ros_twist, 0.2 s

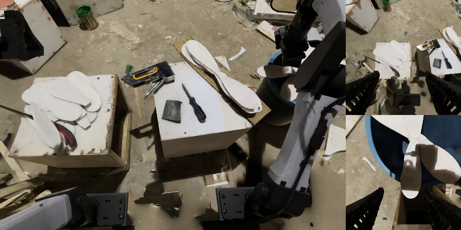R 484 -425 41, 4 -20 -98, -100 -1 -4, 80. L 274 274 307, 47 -1 -88, 1 -100 1, 94. Camera 43 7 545, 39 -3 -92, -4 -100 2

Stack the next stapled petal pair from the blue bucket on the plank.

right_twist: {linear: {x: -0.005, y: 0.003, z: 0.001}, angular: {x: 0.00, y: 0.01, z: -0.02}}
right_gripper: {position: 0.080}
left_twist: {linear: {x: 0.000, y: 0.000, z: 0.000}, angular: {x: 0.00, y: 0.00, z: 0.00}}
left_gripper: {position: 0.094}
